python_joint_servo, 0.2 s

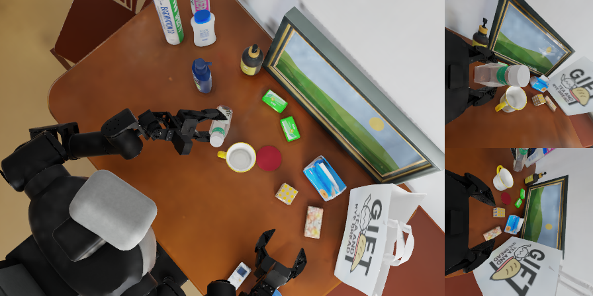R joints 20 -7 -29 -154 19 69 60, 372 -341 217, 79 20 -58, 27 -96 3, 92. L joints 7 24 -26 -133 -43 37 -42, 446 59 156, 69 -48 -55, -72 -34 -60, 54. Camera 279 -149 1530, 9 11 -99, 76 -65 0
right.servo_j([0.343, -0.123, -0.498, -2.690, 0.323, 1.211, 1.050])
right.gripper.move(0.092)
left.servo_j([0.122, 0.423, -0.447, -2.318, -0.751, 0.649, -0.740])
left.gripper.move(0.054)

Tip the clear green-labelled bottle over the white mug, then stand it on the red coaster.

left.servo_j([0.076, 0.403, -0.615, -2.244, -0.985, 0.651, -0.605])
left.gripper.move(0.037)
